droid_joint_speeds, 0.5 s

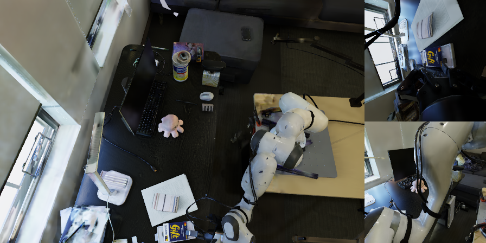R joints 48 57 13 -79 -87 127 34, 536 590 92, 79 -9 -60, -60 7 -80, 55. Camera 558 627 1514, 4 -44 -90, -100 -6 -1

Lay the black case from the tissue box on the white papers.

[-0.01, -0.10, 0.06, -0.01, 0.19, -0.10, -0.09, 0.37]
